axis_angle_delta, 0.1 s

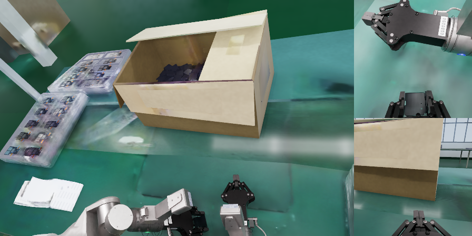R 431 -96 96, 99 16 0, 16 -99 0, 0. L 302 -2 54, 27 -61 -75, -92 -40 -1, 39. Camera 147 -209 759, 56 40 -73, 24 -92 -32

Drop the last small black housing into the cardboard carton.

right position: 0.0 0.0 0.0; rotation: 0.78 0.26 -0.57 0.1
left position: 3.9 1.5 4.5; rotation: -0.45 -0.46 0.76 7.1; gripper: 2.5
